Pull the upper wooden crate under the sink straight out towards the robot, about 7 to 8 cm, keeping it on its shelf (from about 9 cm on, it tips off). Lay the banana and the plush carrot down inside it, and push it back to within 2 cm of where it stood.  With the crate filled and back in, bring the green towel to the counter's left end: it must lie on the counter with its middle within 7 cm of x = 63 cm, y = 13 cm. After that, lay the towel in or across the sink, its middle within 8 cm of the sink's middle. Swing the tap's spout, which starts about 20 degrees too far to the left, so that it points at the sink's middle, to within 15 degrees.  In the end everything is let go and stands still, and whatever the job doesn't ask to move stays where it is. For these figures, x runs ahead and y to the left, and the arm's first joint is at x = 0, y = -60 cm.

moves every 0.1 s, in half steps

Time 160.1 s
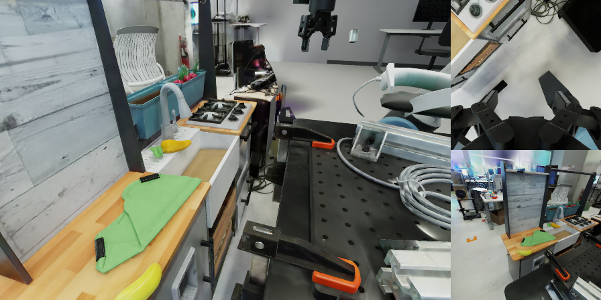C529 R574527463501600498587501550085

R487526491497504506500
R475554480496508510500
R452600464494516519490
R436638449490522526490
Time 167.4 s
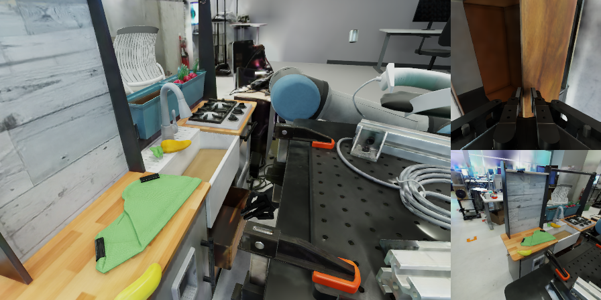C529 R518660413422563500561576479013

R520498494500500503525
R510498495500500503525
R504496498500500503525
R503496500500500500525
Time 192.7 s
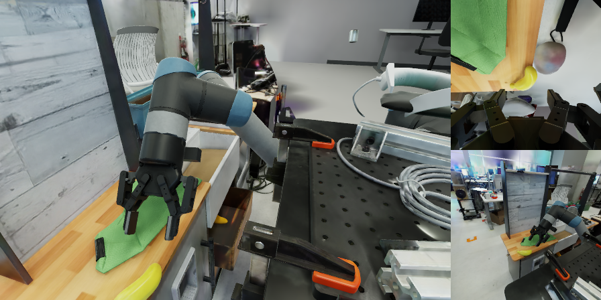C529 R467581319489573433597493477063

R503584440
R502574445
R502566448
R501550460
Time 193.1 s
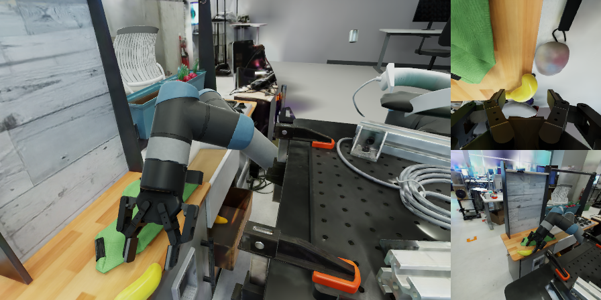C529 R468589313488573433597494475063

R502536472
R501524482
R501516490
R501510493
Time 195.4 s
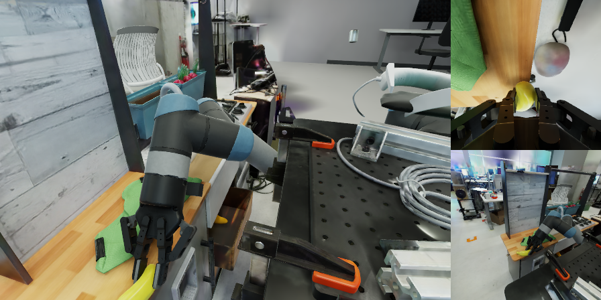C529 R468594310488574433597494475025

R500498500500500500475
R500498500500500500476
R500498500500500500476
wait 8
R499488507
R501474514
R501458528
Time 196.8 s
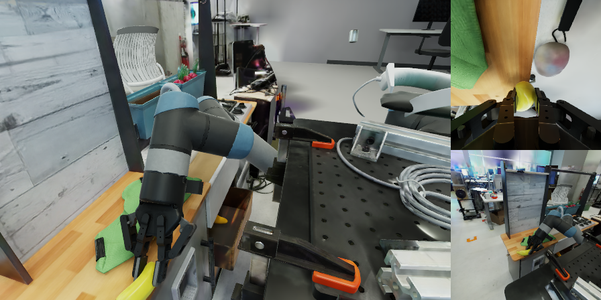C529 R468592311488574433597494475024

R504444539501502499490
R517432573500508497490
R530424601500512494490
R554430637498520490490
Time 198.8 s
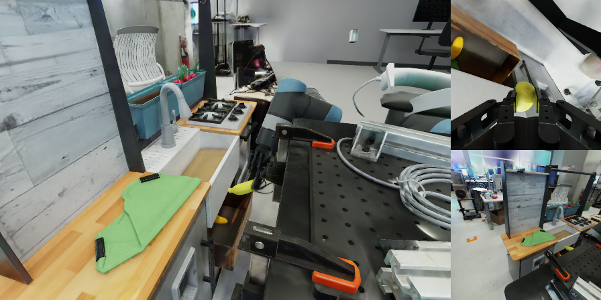C529 R519612391464587467530477408024

R478720548523580478490
R446706540526576478490
R422696534529572478490
R416688526530564476490
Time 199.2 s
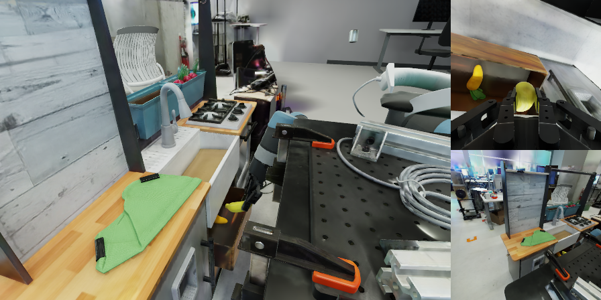C529 R513636397465593488497486401024

R416682520529558475490
R435674511526548475490
R452666505522542474490
R470648500517532475490
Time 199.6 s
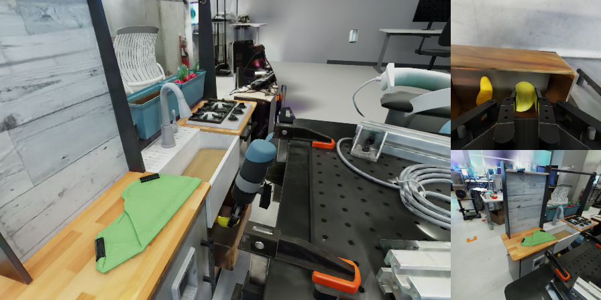C529 R504656399474596505475498403024

R481630496515526475490
R490614496510518477490
R493602496509516478490
R497574497506510484490
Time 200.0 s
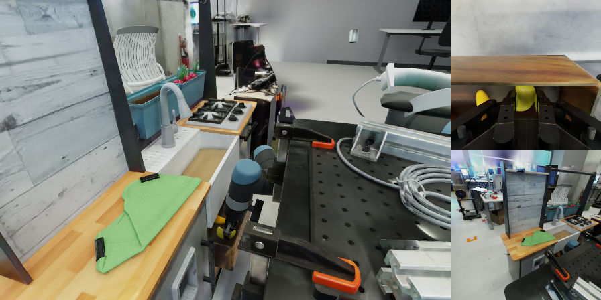C529 R502670399484598511466505406024

R498550496504506490490
R500528497503504494490
R501516496
R501508496
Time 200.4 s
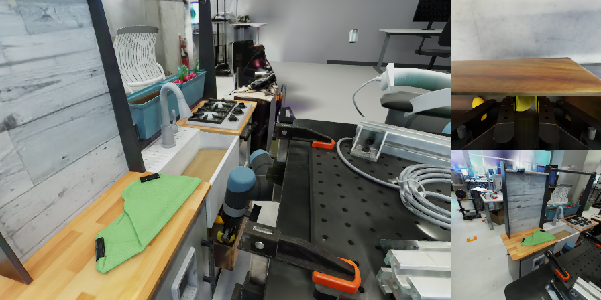C529 R502674399488598513464508407024

R501504496
R500502497
hold
R500500500500498500518
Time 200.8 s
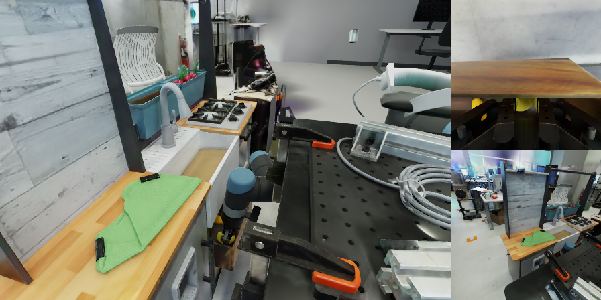C529 R502675399488598513464508407024

R500500500500498500518
R500500500500498500518
R500500500500500500518
R500500500500500500513
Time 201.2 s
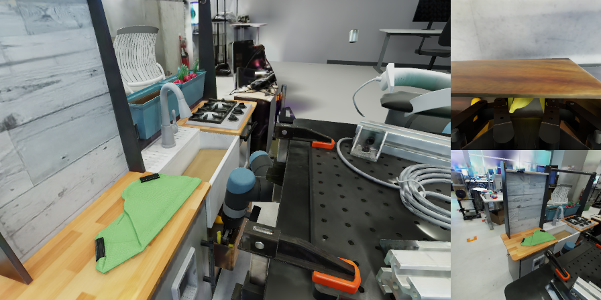C529 R502675399488598513464508407042

hold
hold
hold
hold
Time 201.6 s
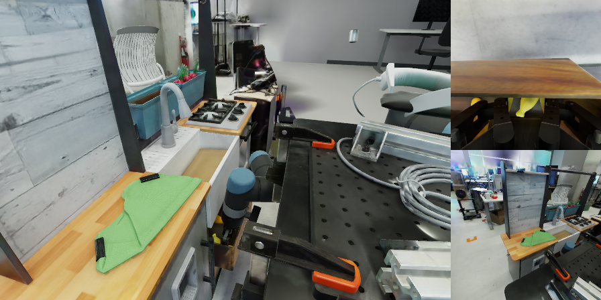C529 R502675399488598513464508407042

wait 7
R503486511509500502500
R507474522519500506500
R511454538532500510500
R513438550543500512500
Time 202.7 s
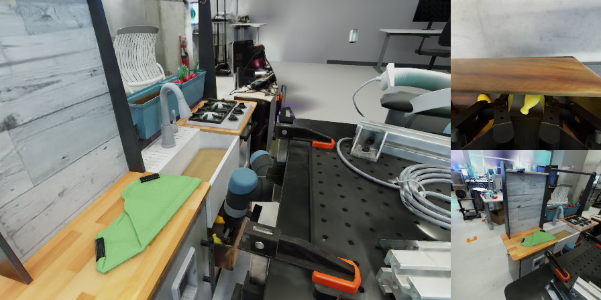C529 R502673400487598518464512407042

R518424566557500512500
R524416577568500511500
R532412584578500507500
R537412583585502502500
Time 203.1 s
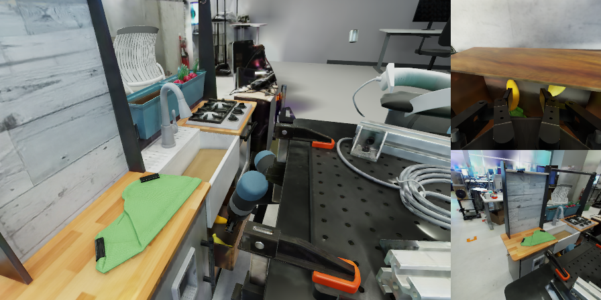C529 R505663410482588545463536414042

R554410569588500496500
R566410553589500492500
R586422522589498487500
R605434496588498481500
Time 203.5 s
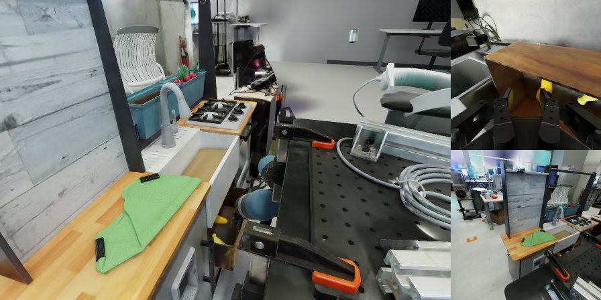C529 R513654417485566574464566434042

R601472476585498478500
R595508462581496477500
R564536463571496479500
R537554469560496482500
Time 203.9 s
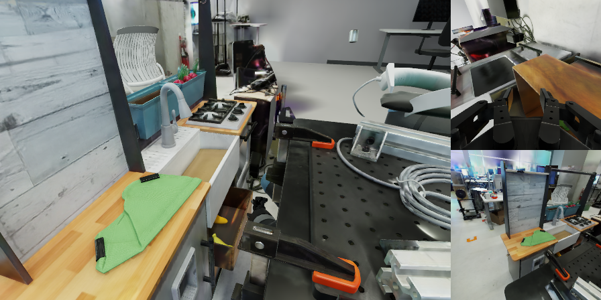C529 R525653413491539592472587460042

R516544480542496487500
R505532488527496492500
R501518493514498497500
R500508497507498498500
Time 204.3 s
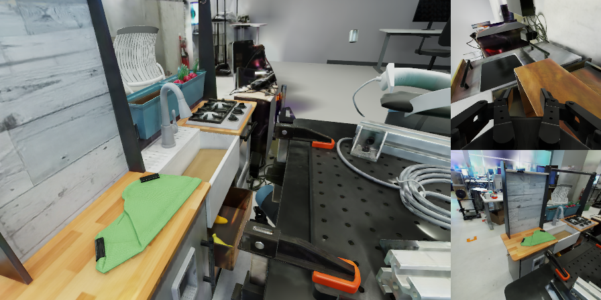C529 R526658412491526596476593472042

hold
hold
hold
R478500507
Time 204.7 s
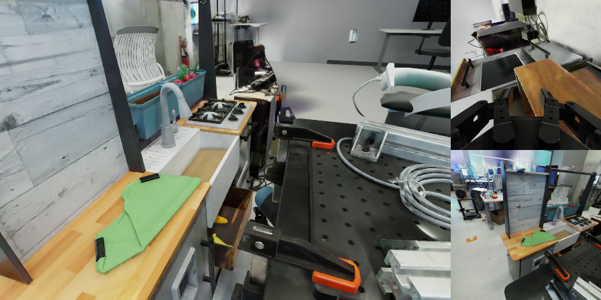C529 R526658411490525596476593473042

R455500513
R436500520
R422498526
R413498529
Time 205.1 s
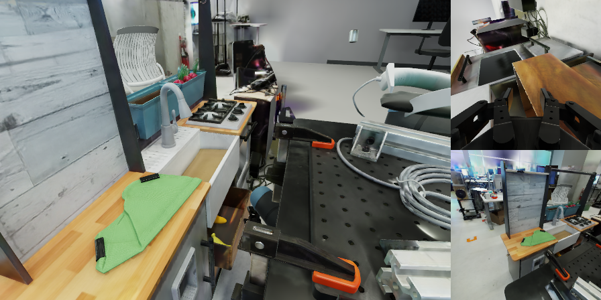C529 R519658413490525596477593473042

R409498533
R411498532
R412498533
R435498527
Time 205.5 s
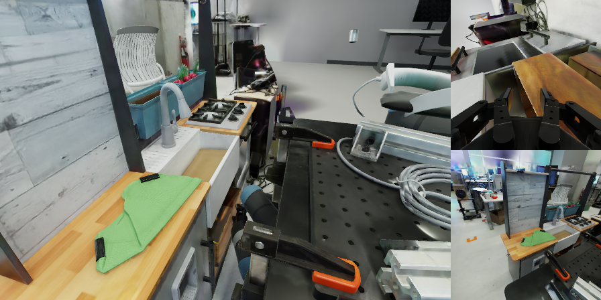C529 R510658416490525596477593473042

R455498519
R475498512
R486498509
R493498507
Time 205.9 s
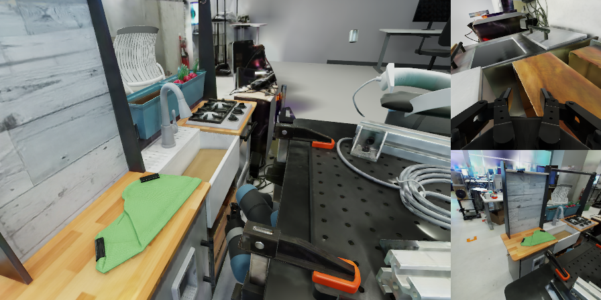C529 R505658417490525596477593473042

R496500507
R497500506
hold
hold
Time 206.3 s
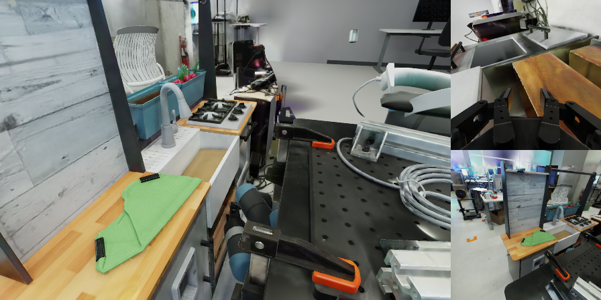C529 R505658418490525596476593473042

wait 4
R515494495
R531490493
R551480492496500499500
R568474494493500499500
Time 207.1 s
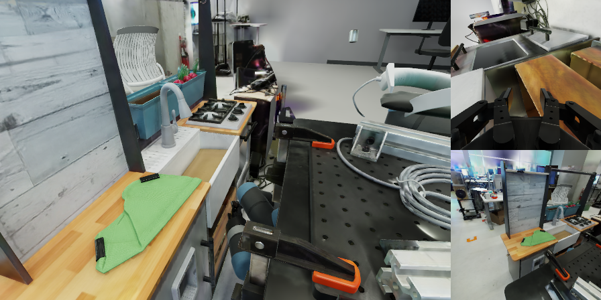C529 R507656418490526596476593473042

R574462514476502500500
R576452532459502500500
R559444554441502502500
R541440573425500504500
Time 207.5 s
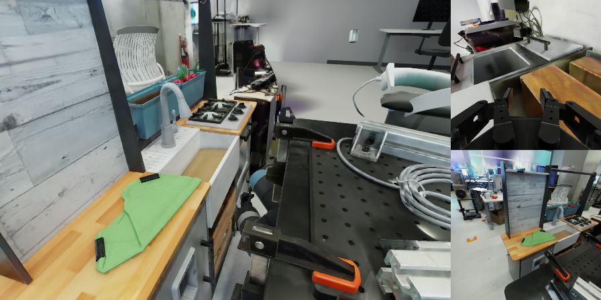C529 R515652420492536593476590463042

R521434574415496506500
R506430571411492508500
R496420551410488512500
R489410536410488515500
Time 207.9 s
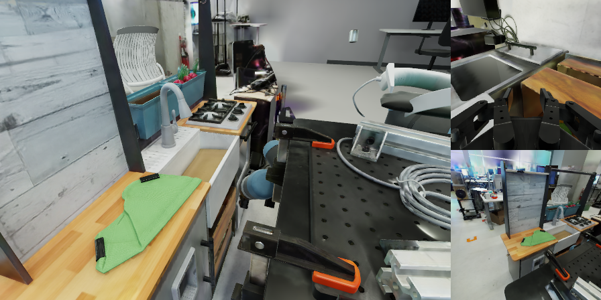C529 R517644429491566574474570434042

R482392505409486516500
R477378481409488519500
R474360440412488519491
R469344406414490519491
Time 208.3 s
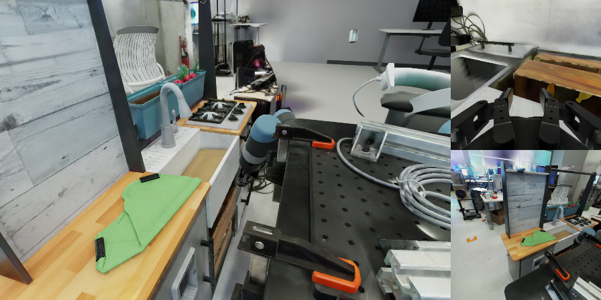C529 R514629429482590539474534410042

R464338374421492517483
R459336353428494516483
R450342339435496514485
R440352333441496514486
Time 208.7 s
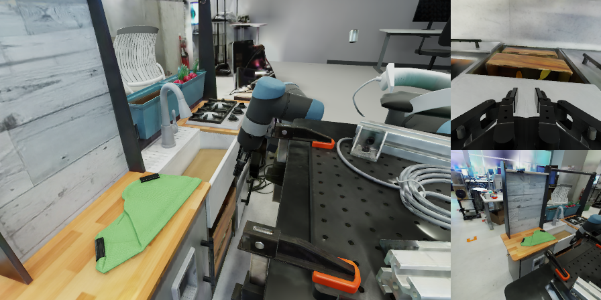C529 R510612415475596513475506403026

R424366329445498512488
R411378328448498512489
R394392326450498513489
R378402325451498515491
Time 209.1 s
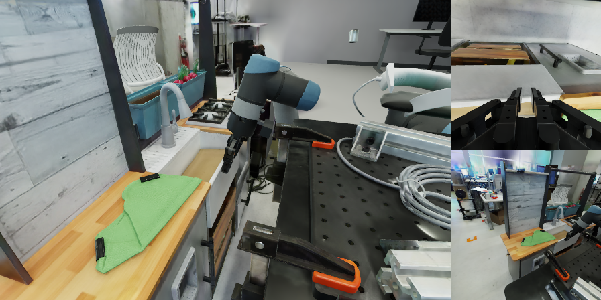C529 R498595392469594488476480405015

R366416324453498516491
R357428325451498518492
R350438323453498519494
R346446322451500520494
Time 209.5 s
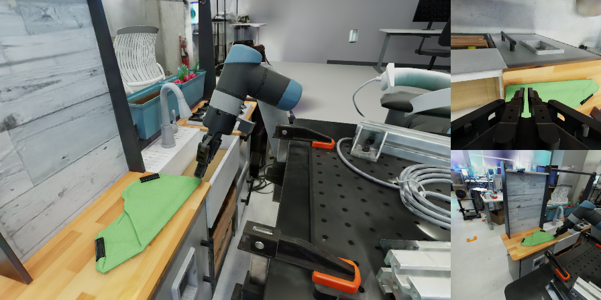C529 R483587375463589472478463410007

R344454324451500520494
R346460325453500522495
R364466344457500520495
R381472363462500517500
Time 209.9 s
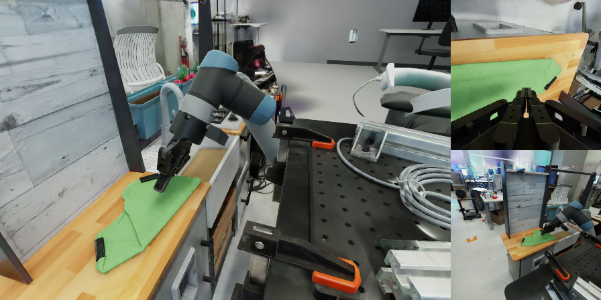C529 R464582354456578455482444419002

R418480403474500514500
R451488435483500509500
R476492461490500505500
R491496478
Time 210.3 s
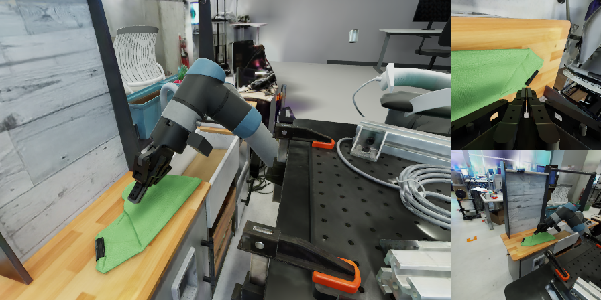C529 R454580344452570448485435426001

R497496486
R500496489
R501496493
R501498496
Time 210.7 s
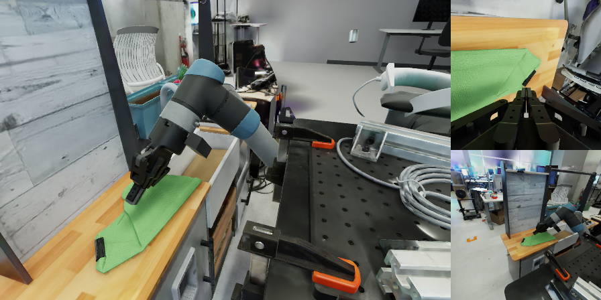C529 R453580342452570447485434427001

hold
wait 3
R493522493
R485542484
R479562475
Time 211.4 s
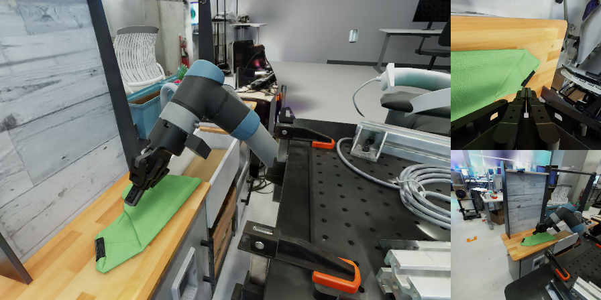C529 R453581341451569447486434427001

R475580471
R479580475
R484574482
R490566488
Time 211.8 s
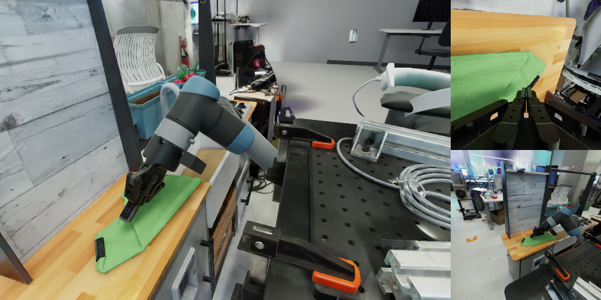C529 R450588338451569447486434427001

R494558495
R497546497
R499536499
R500528500
